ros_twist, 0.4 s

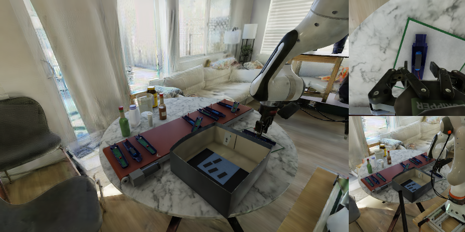R 393 -243 42, 0 0 -100, -2 100 0, 59. Camera 118 510 510, 71 -53 -46, -60 -80 -3

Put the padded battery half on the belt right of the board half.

twist: {linear: {x: -0.001, y: 0.000, z: -0.001}, angular: {x: 0.00, y: 0.00, z: 0.00}}
gripper: {position: 0.059}
